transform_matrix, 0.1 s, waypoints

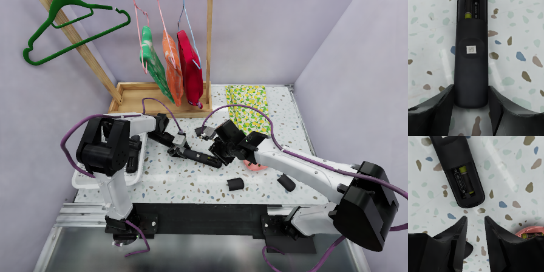R 259 -53 80, 27 34 -90, 82 -57 3, 22. L 303 110 21, -27 -86 -44, -96 29 2, 46. Camera 29 26 703, 47 0 -88, 1 -100 0
right matrix: 0.506 0.820 0.269 0.259 0.746 -0.572 0.342 -0.053 0.434 0.028 -0.900 0.080; gripper: 0.022
left matrix: -0.115 -0.957 -0.268 0.303 -0.427 0.291 -0.856 0.110 0.897 0.016 -0.442 0.021; gripper: 0.046

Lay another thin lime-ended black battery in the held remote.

right matrix: 0.704 0.535 0.467 0.263 0.471 -0.844 0.258 -0.102 0.532 0.039 -0.846 0.077; gripper: 0.021
left matrix: -0.119 -0.955 -0.272 0.303 -0.431 0.297 -0.852 0.110 0.895 0.016 -0.447 0.021; gripper: 0.000
